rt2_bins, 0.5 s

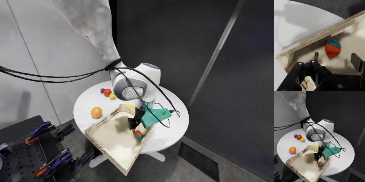R 488 -282 69, 1 0 -100, -91 41 -1, 67. Camera 194 -424 476, 74 48 -47, 58 -80 11

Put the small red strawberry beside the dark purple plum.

0 125 130 109 130 131 128 50
